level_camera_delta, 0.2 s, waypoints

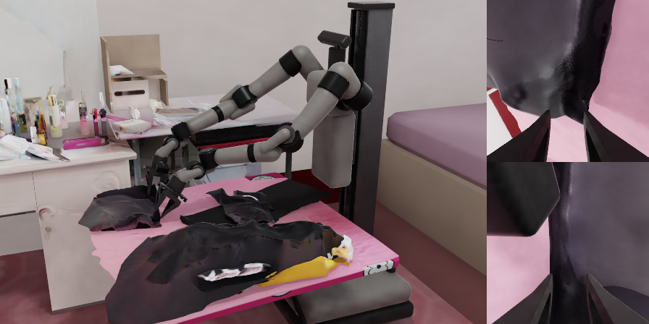R -326 786 1826, -17 89 -42, -93 -28 -22, 30. L -284 787 1660, -53 79 -32, 78 60 18, 29. Camera 825, 0 34 94, 100 0 0

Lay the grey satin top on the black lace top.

R502506498500499499498 L498504503500500501498
